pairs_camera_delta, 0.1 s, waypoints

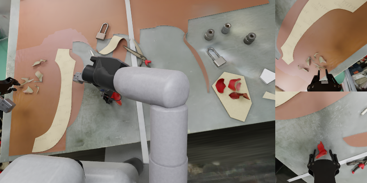R -118 14 886, 13 28 95, 37 -90 22, 60. L -596 -23 904, 13 2 99, -65 76 6, 24. Camera 852, -13 -28 -95

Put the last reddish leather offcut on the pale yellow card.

R: position x=+0 y=+2 z=+5 rotation rx=+0.0 ry=+0.3 rz=-0.4 grip=-1 | L: position x=-10 y=-3 z=-7 rotation rx=+0.1 ry=+0.0 rz=-0.4 grip=-1
